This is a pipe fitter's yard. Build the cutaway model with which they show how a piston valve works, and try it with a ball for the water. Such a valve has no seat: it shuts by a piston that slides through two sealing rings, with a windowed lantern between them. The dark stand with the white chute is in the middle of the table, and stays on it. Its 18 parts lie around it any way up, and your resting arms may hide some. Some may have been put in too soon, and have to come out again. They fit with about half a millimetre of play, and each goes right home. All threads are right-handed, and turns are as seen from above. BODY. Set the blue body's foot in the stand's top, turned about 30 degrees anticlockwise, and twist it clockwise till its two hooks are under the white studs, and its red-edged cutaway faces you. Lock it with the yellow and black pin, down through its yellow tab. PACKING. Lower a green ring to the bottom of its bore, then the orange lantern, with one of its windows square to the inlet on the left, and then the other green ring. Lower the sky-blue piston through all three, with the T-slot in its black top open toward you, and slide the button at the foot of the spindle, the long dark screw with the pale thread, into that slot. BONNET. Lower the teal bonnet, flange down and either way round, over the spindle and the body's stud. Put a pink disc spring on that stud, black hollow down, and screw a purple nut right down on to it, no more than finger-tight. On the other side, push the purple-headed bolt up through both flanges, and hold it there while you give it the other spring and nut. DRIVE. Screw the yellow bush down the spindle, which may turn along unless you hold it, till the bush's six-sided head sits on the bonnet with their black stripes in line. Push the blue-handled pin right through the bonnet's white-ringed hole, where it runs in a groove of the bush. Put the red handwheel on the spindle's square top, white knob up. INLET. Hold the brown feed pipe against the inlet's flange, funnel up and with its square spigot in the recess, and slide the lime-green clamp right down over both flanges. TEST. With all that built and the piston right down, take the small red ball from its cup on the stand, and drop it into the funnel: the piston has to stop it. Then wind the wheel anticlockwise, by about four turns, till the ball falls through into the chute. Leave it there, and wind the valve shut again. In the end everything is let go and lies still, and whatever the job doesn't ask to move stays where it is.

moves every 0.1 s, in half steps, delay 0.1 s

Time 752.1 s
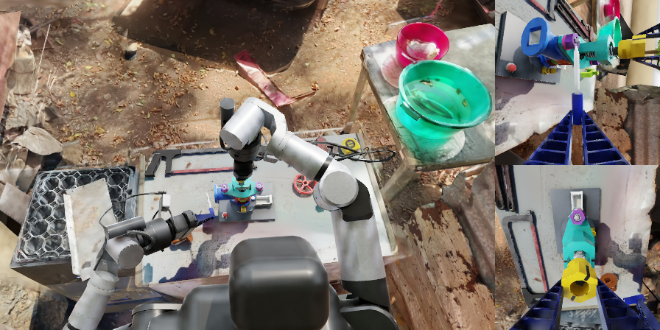C564 R484731355499600500503500400038e538664314 L463744326573548549548413514013e386721235

R500512500
R502514500
R502510500
R502510500
R500512500
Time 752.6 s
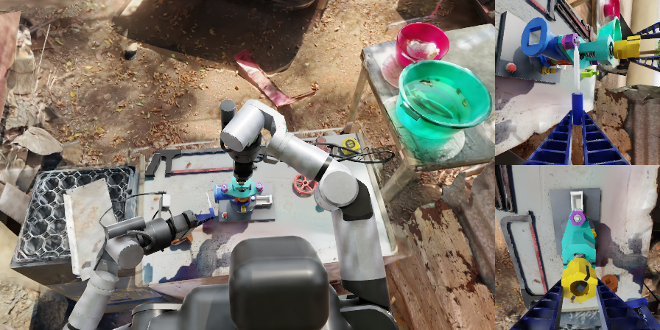C564 R484733355499600500503500400038e539665315 L463744326573548549548413514013e386721235

R502514500
R502512498
R500510500
R500512502
R500514500
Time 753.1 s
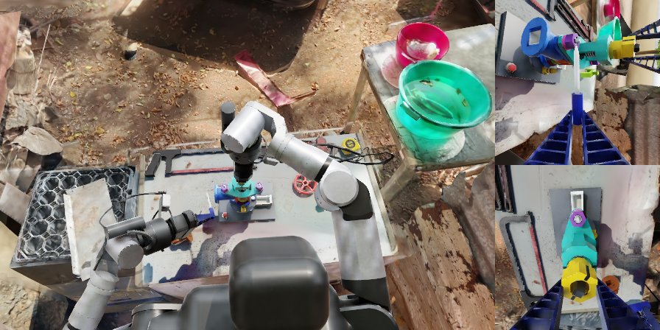C564 R484735355499600500503500400038e539666315 L463744326573548549548413514013e386721235

R500510500
R500510500
R500512502
R500514502
R500510500
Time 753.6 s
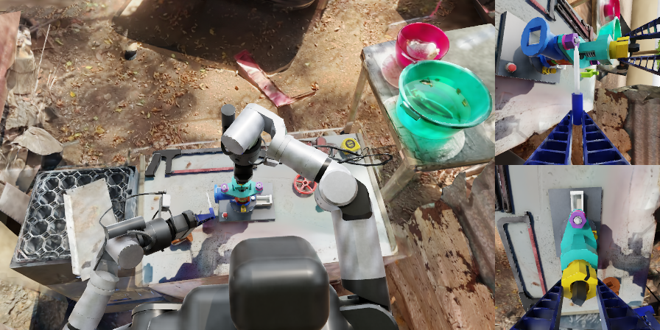C564 R484738355499600499503499400038e539667315 L463744326573548549548413514013e386721235

R500506500
R500500500
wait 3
R500502500500538500490
R500502500500576500490
R500502500500584500490
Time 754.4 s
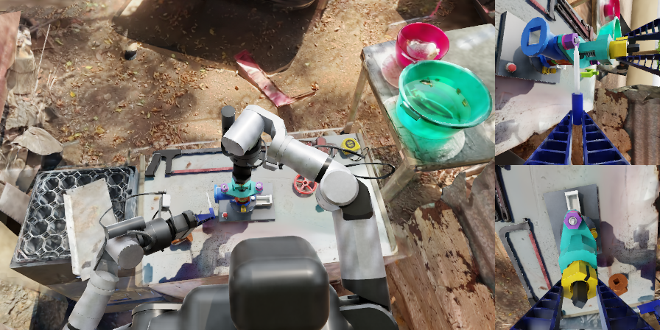C564 R484738355499600500474499403038e540667315 L463744326573548549548413514013e386721235

R502502500500584500490
R502502500498584500490
R502502500498584498490e500506502
R500502500500584498490e498508502
R498504496500584500490
